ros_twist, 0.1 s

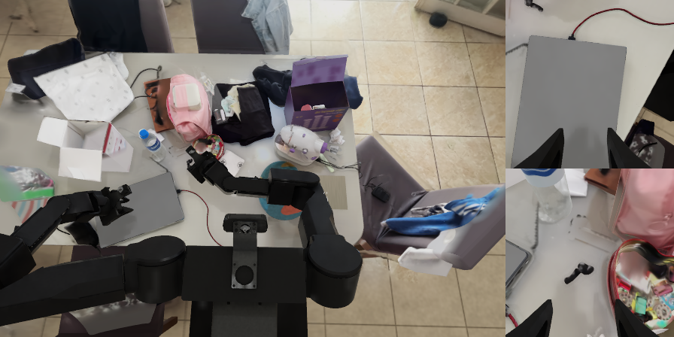R 387 204 106, 48 56 -68, 76 -65 0, 52. L 195 396 211, 21 -38 -90, -87 -49 1, 34. Camera 2 -17 1172, 32 0 -95, 2 -100 0

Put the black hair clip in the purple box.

right_twist: {linear: {x: 0.018, y: 0.040, z: -0.078}, angular: {x: -0.02, y: -0.02, z: -0.04}}
right_gripper: {position: 0.052}
left_twist: {linear: {x: 0.000, y: 0.000, z: 0.000}, angular: {x: 0.00, y: 0.00, z: 0.00}}
left_gripper: {position: 0.034}
